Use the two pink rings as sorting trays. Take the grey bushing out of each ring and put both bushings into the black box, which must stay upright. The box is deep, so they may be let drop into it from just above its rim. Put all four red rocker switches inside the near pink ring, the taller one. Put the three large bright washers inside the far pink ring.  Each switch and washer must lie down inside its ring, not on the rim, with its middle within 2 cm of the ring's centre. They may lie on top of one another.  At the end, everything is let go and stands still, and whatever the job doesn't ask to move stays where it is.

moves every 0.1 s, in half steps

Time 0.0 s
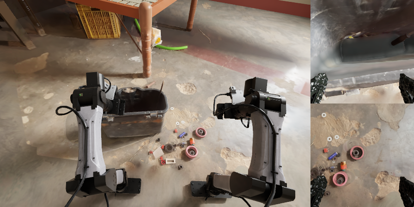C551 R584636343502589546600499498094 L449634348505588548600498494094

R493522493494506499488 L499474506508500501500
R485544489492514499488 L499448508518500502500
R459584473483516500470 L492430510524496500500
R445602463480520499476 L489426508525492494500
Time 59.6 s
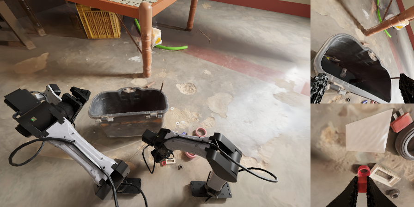C551 R510699310503600500583498556013 L426608340513547587563428529094

R580404493500416503500
R624442513497394500500
R660472527498382497500
R679486533499374496500
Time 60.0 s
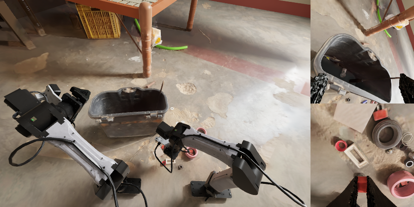C551 R527691314499600502553499585013 L426608340513547587563428529094

R672486536502366499500
R644498538507370500500
R630516539509372499500
R594544527508400497500
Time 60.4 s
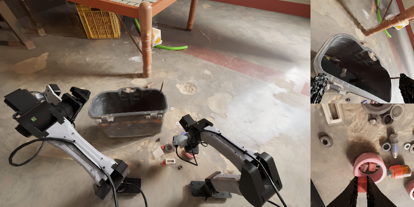C551 R549693320499600501508499600013 L426608340513547587563428529094

R560562524510428500500
R530558511507454500500
R514544502503476500500
R506522505503488500500
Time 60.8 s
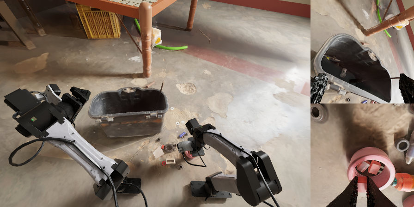C551 R555702319500600499486501599013 L426608340513547587563428529094

R505508507503494500500
R506500508
R506498505
R507498503
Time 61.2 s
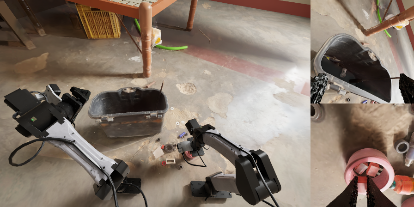C551 R555703320499600500484499599013 L426608340513547587563428529094

R506498501
R506498501
hold
hold
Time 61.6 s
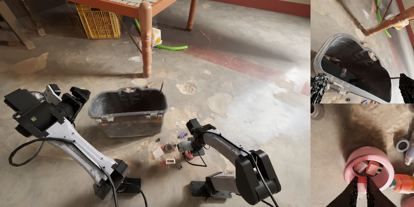C551 R555703320499600500484499599013 L426608340513547587563428529094

hold
hold
R499504498
R498510497
R498516497
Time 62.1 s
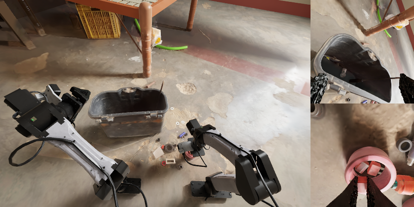C551 R556704320499600500484500599013 L426608340513547587563428529094

R497516500
R496512505
R496506505
R496504505
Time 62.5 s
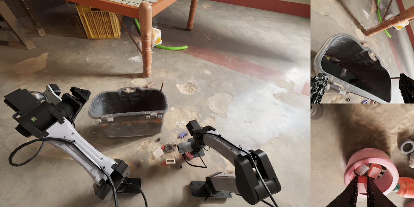C551 R556705320499600501484499599013 L426608340513547587563428529094

R497504502
R496504501
R497504500
R498504501
hold
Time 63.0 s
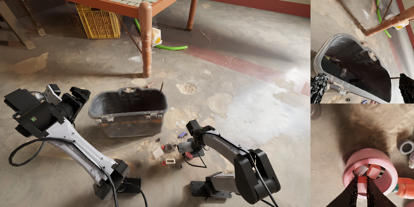C551 R556706320499600501484499599013 L426608340513547587563428529094

hold
hold
hold
hold
R499500498500502500514
